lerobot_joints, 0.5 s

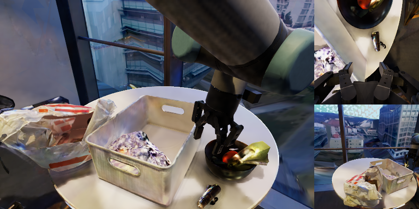R joints -222 -68 103 -114 -86 -9, 494 -240 205, -10 18 -98, -55 -83 -9, 57. Camera 70 -285 534, 81 36 -47, 39 -92 -2
{"j1.pos": -221.8, "j2.pos": -68.3, "j3.pos": 103.1, "j4.pos": -113.6, "j5.pos": -86.2, "j6.pos": -9.1, "grip.pos": 67}

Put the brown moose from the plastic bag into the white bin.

{"j1.pos": -217.8, "j2.pos": -83.1, "j3.pos": 110.2, "j4.pos": -106.0, "j5.pos": -80.2, "j6.pos": 16.2, "grip.pos": 68}
